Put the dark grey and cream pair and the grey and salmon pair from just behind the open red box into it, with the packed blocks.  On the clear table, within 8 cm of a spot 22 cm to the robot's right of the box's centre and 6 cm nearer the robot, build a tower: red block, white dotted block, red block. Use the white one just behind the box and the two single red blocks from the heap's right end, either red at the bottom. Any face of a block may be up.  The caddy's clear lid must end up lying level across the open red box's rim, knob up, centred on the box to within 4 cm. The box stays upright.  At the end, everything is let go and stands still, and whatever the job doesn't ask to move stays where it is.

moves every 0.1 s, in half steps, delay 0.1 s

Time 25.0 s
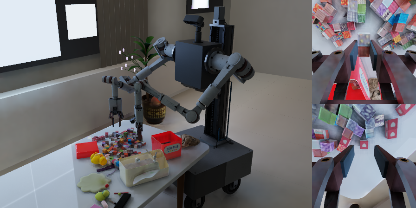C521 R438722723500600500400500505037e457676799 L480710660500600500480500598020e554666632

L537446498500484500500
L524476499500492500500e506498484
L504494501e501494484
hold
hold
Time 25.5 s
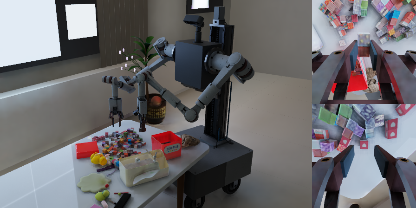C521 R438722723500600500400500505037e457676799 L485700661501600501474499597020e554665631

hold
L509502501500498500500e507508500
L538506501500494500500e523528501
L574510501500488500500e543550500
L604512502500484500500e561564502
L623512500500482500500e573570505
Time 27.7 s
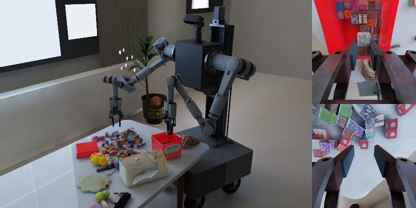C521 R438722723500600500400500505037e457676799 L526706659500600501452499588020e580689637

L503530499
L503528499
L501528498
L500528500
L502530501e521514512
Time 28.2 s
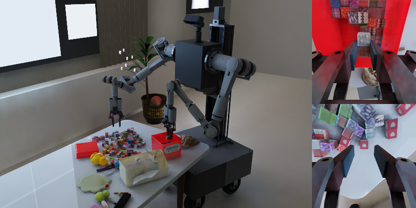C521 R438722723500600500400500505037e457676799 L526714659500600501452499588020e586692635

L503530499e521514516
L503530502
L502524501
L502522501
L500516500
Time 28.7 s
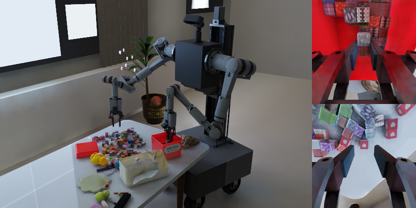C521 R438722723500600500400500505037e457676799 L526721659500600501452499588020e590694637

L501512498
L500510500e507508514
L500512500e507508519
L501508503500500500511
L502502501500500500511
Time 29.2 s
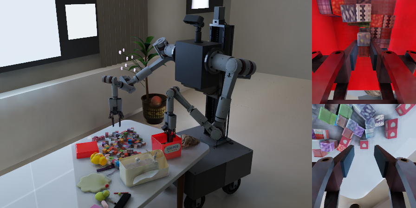C521 R438722723500600500400500505037e457676799 L527724658500600500453500588022e592695638

L502500501500500500508
hold
hold
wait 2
L500470500
L500440500
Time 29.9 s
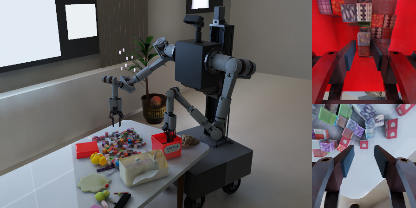C521 R438722723500600500400500505037e457676799 L528722658501600500453501588029e589694639

L486414496500502500505
L477400492500504500505
L448410473504508498500
L427426458505512496500
L421432452503510495500
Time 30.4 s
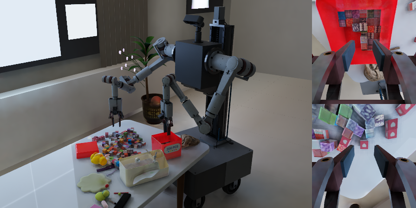C521 R438722723500600500400500505037e457676799 L520702655503600502457500590033e574686639

L423436453502510494500
L437446461502508494500e443426452
L451456470502506497500e459436453
L474476481
L493492493
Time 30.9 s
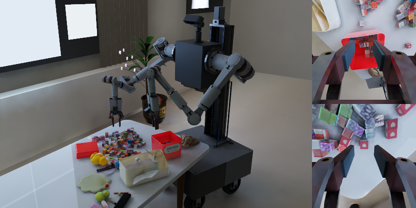C521 R438722723500600500400500505037e457676799 L504688645508600504464499593033e559670630

hold
hold
L496520499e507504497
L481566497e521518490
L471618490e538530482
L474648481e548536479
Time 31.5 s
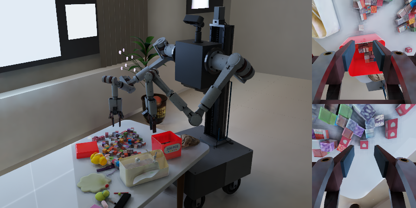C521 R438722723500600500400500505037e457676799 L500697644507600504465498594033e561671628

L487642477e547532481
L499598480e532520488
L504542491e513508494
L502508497
hold
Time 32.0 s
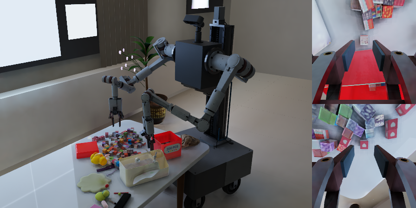C521 R438722723500600500400500505037e457676799 L498722641508600504464499593033e569677625

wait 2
L503512502
L506524502
L508528503498498499500
L508528503
L508528503501498498500
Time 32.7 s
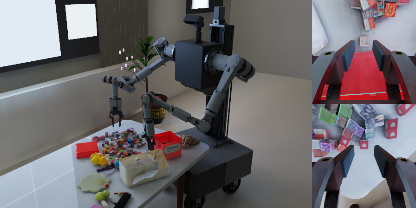C521 R438722723500600500400500505037e457676799 L498726641508600504464499593033e571678625

L507524500
L503524499
L502526501
L502526501
L502520501
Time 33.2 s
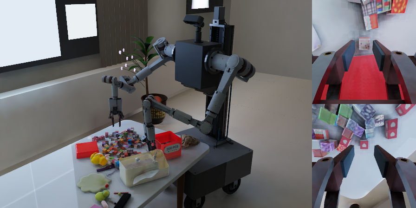C521 R438722723500600500400500505037e457676799 L499733641508600504463499593033e574680625

L501512498
L501506498500498500484
L500502500500498500484
L500500500500500500488
hold
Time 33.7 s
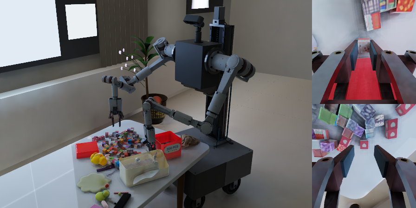C521 R438722723500600500400500505037e457676799 L499735641509600504463499593019e574680625

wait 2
L500470500
L500440500
L492412497
L488396497
L490396522499494502500
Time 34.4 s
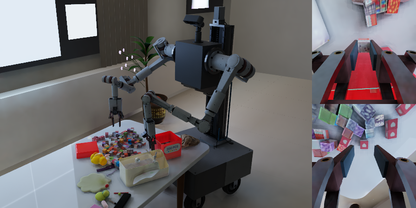C521 R438722723500600500400500505037e457676799 L499718640509600504463500593019e569677627

L495404547499486502500
L498422571501482503500
L501434585501478503500
L503450574502482501500e470488538
L503462560502486501500e478486519
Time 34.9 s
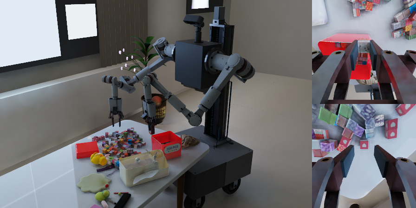C521 R438722723500600500400500505037e457676799 L499700656508600505448500586019e559673635

L502480526500494500500
L499494509
hold
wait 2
L499512519e502504508
L498546571498500499500e505518532
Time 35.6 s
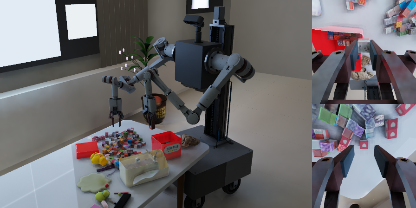C521 R438722723500600500400500505037e457676799 L499697662507600505444500583019e558673640

L503584629e509530559
L514604670e514536577
L526600681e515534582
L531580660e514526572
L524548605e511516548
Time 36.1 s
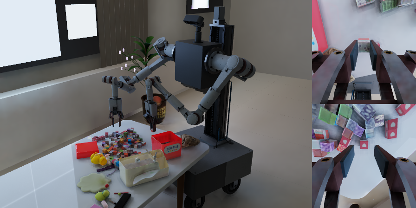C521 R438722723500600500400500505037e457676799 L503720702508600505444501583019e560679653

L512518544e506508521
L503504509
hold
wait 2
L498512499
L497524498
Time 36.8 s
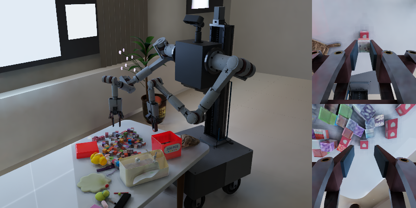C521 R438722723500600500400500505037e457676799 L504723708508600505445500583019e561680658

L497528498
L498526496
L499520497e517514511
L500516500e516516516
L502508504502500501515
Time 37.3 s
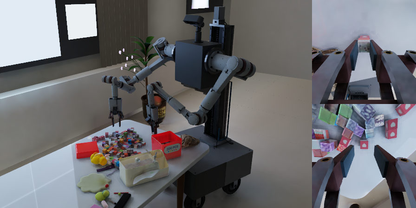C521 R438722723500600500400500505037e457676799 L503729707508600504445501583019e563682658

L502502501502500501515
L500500500500500500511
hold
hold
hold
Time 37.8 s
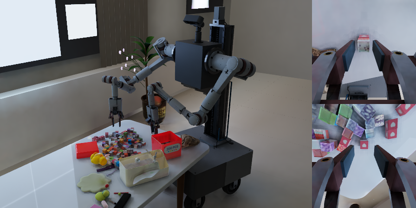C521 R438722723500600500400500505037e457676799 L504730707508600505445500583033e564683660

hold
L500476500
L500454500
L496432502502500501511
L499418502502500501511
L497410501502500501508
L497408498
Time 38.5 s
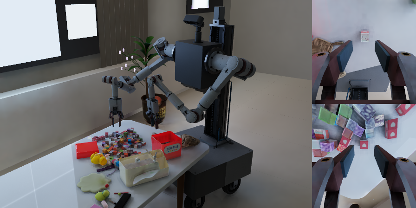C521 R438722723500600500400500505037e457676799 L504712707508600505445500583043e558678660

L489422476497506505500
L486436457496512509500e468464455
L488456453496512509500e477470441
L489468455494510508500
L495484475496504502500
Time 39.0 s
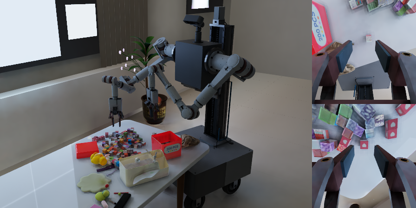C521 R438722723500600500400500505037e457676799 L502697699503600503451499587043e552672656

L497496493
hold
hold
hold
L496502492e500500493
L484510466498502499500e501496477
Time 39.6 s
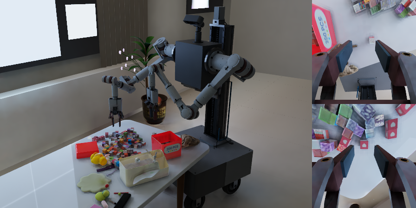C521 R438722723500600500400500505037e457676799 L501696697503600501452500588043e552670653

L470520430495504497500e499490454
L460528394494502494500e501482433
L451528361494502494500e502476417
L446522332496502495500e504468407
L448512311e507458399
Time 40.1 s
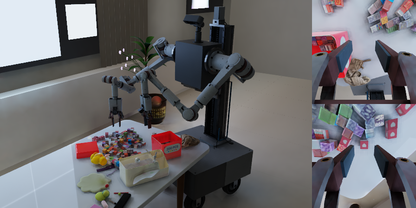C521 R438722723500600500400500505037e457676799 L490703667507600498457505590043e552665636

L453500296e512450395
L462486287e515442397
L470474288501496503500e518440404
L479466301503496507500e522440413
L490460323503496507500e524444425
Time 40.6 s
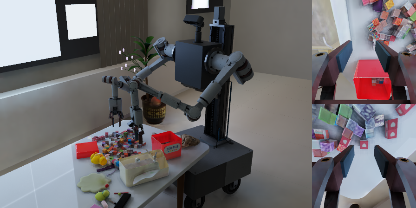C521 R438722723500600500400500505037e457676799 L481700619506600499456504590043e556654613

L499460350502496508500e521452440
L500466387500498507500e518464455
L503480435e511478473
L501492477e504490491
L501498496
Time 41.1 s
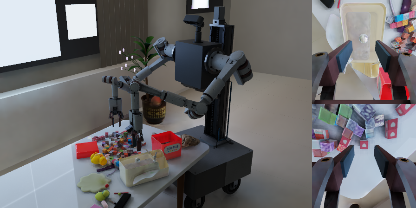C521 R438722723500600500400500505037e457676799 L480693590500600500455500589043e560644601

hold
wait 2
L500512500
L503524499
L503528499
L503530499
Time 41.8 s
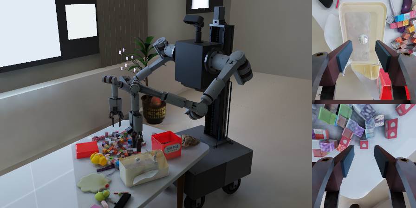C521 R438722723500600500400500505037e457676799 L480696590500600500455500589043e561645601

L503528499
L504528501
L504530501
L503530499502498501500
L503528499
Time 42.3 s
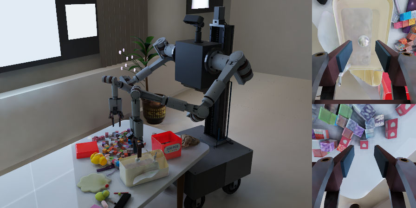C521 R438722723500600500400500505037e457676799 L481704590500600501455499589043e563649601

L503528499
L502530501
L502530501
L500518500
L500510500
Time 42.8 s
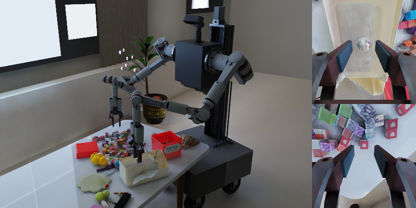C521 R438722723500600500400500505037e457676799 L481710590500600501454499589043e565652602

L500508500
L502506501500500500476
L502502501500500500476
L500500500500500500484
L500500500500500500495
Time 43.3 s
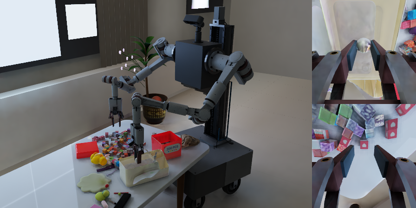C521 R438722723500600500400500505037e457676799 L481712590500600501454499589025e565653602

L500500500500500500495
L500500500500500500495
L500492500492500497505
L500484500486500496500
L499480502482502495500
L499478502479502496500
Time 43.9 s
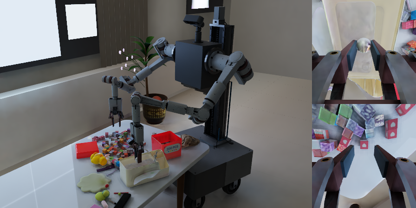C521 R438722723500600500400500505037e457676799 L482710590503600492454508588025e564652602

L504484491488502499500
L508488481
L508492484
L508492484
L511490481503500502500
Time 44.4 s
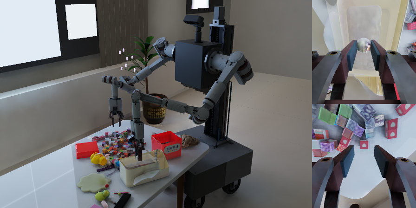C521 R438722723500600500400500505037e457676799 L483707587503599487455513588025e564651602

L507492486
L505472489509498501500
L505452489515500503500
L505432503517500504500
L511422519515498503500
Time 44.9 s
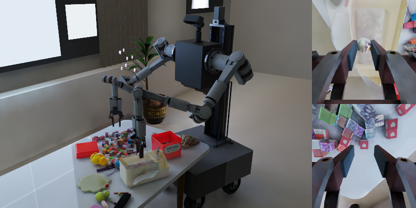C521 R438722723500600500400500505037e457676799 L485699584501600495455505589025e565648598

L517432540508496503500
L525448553
L514474533
L502494508
hold
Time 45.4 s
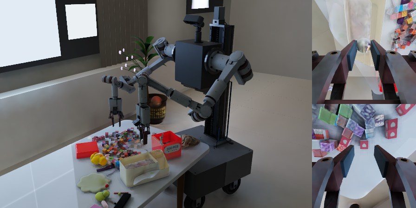C521 R438722723500600500400500505037e457676799 L489686593500600501453500588025e565647598

hold
L502504511e501506503
L511514541499500497500e500522514
L523524578496502495500e500542529
L537532611496504495500e503560543
L550536634498504496500e508572553
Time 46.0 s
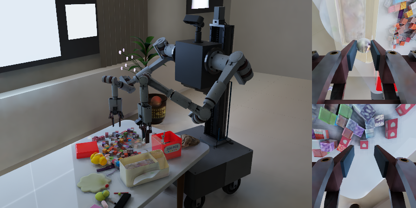C521 R438722723500600500400500505037e457676799 L493689604502600499453502588025e565653602

L561534646e511578560
L572528649e516578566
L578520639501502503500e518574567
L577512623502500504500e521566567
L569504601506500506500e519554558
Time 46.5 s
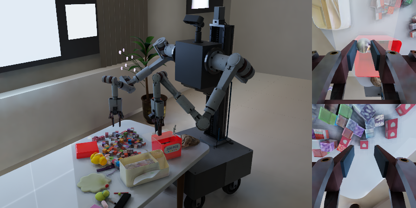C521 R438722723500600500400500505037e457676799 L513696643503600498453503588025e569672618

L554500574507500504500e518540545
L534500542e510524528
L513500516e504510512
L502500504
hold
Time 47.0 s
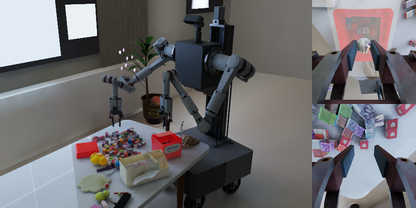C521 R438722723500600500400500505037e457676799 L521695653501600500453500588025e571679626

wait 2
L503512499
L504524501
L507530497500498500500
L507528497
L504518498
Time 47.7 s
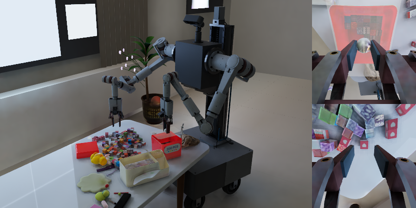C521 R438722723500600500400500505037e457676799 L521700653500600501452500588025e574681625

L503518499
L501524498
L501520498
L501512498
L502510501e507510512
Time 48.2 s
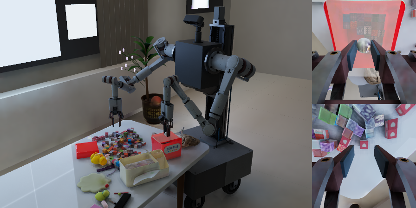C521 R438722723500600500400500505037e457676799 L522705653500600501452500588025e578683624

L502506501500500500520e504508512
L501502503500500500520
L500500500500500500515
hold
hold
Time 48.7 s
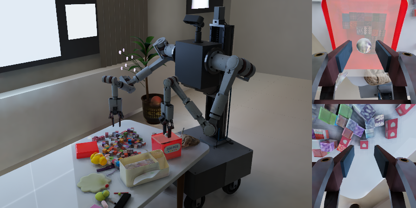C521 R438722723500600500400500505037e457676799 L522706653500600500452500588043e578684626

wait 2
L500474500
L501448498
L503432478501500503516
L509426458501500503516
L515428438500500500511
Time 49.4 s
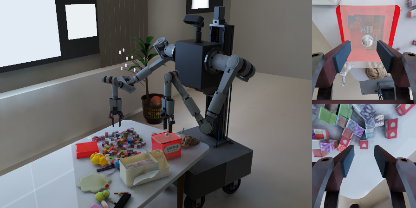C521 R438722723500600500400500505037e457676799 L523695650500600500452500588052e573681627

L517434427
L517440427
L518444433e453498577
L513456451e463492552
L509466468
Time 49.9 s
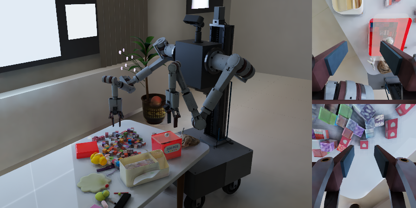C521 R438722723500600500400500505037e457676799 L528679631501600500453501588058e566676631

L504480479
L502494494
hold
hold
R502512501
R501524503
